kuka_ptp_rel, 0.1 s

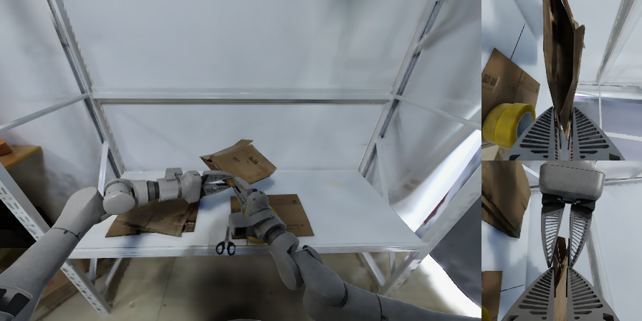R joints -34 -43 -66 -122 -50 -42 -7, 581 34 236, 90 43 -2, 5 -6 100, 20. L joints 34 38 11 -81 -135 58 18, 595 62 236, 47 -85 -22, 12 -18 98, 31. Base. Camera 42 25 673, 84 -1 -54, -1 -100 1

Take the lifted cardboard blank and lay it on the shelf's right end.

R: PTP_REL {A1 0.01, A2 -0.02, A3 0.00, A4 0.00, A5 0.09, A6 0.05, A7 0.00}
R: GRIP(0.0)
L: PTP_REL {A1 0.02, A2 0.01, A3 -0.02, A4 -0.09, A5 -0.08, A6 -0.01, A7 0.00}
L: GRIP(70.2)
